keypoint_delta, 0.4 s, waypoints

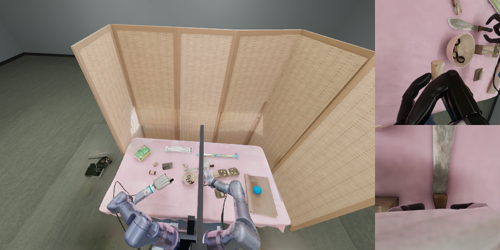R 170 1195 642, -5 100 2, -24 -3 97, 37, tips -10 93 117, -24 125 138, -28 80 91, -40 81 72, -56 80 65. L -114 1105 475, 56 81 16, 78 -58 22, 21, tips 28 95 109, 52 117 129, 42 81 77, 52 80 59, 66 80 48. Camera 1233, 1 72 70, 100 -2 0

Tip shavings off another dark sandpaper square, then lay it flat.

R580455470509501458505501540t497492509i501512501m500500500 L500500500483512496516488505t500500501m500500500
